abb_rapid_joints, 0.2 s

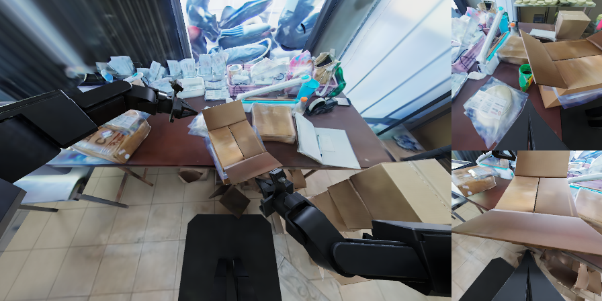R joints -11 43 86 -133 -14 -56 32, 346 -78 196, 72 46 -52, 52 -85 -2, 0. L joints 59 -41 -73 64 51 -55 -5, 617 151 227, 16 -85 -50, -98 -19 0, 0. Torso joints 35. Base. Camera 219 23 615, 50 1 -87, 1 -100 0
T_ROB_R: MoveAbsJ [-10.5,42.6,85.7,-133.5,-13.5,-55.7,31.9], vmax, fine, tool0;
T_ROB_R: g_MoveTo 0.0;
T_ROB_L: MoveAbsJ [59.0,-41.5,-73.5,64.3,50.6,-54.7,-5.3], vmax, fine, tool0;
T_ROB_L: g_MoveTo 0.0;
Set_torso [34.9];
Set_base [0.0,0.0,0.0];

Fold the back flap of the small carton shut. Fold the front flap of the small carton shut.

T_ROB_R: MoveAbsJ [-12.2,41.6,85.2,-132.7,-13.6,-55.5,34.8], vmax, fine, tool0;
T_ROB_L: MoveAbsJ [59.0,-40.8,-73.7,64.4,50.6,-51.9,-7.1], vmax, fine, tool0;
Set_base [0.0,0.0,0.1];
